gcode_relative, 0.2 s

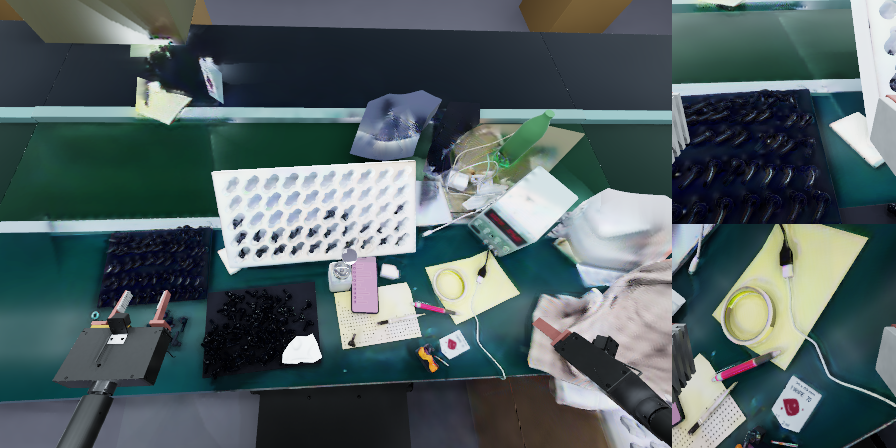R 361 -401 226, 58 1 -82, -52 -77 -37, 70. L 438 413 178, 93 2 -37, 1 -100 -3, 70. Base. Head 0 41. Camera 364 47 784, 38 -4 -93, 0 -100 5

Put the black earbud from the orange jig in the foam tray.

M100 (base) 9.1 4.3 0.0
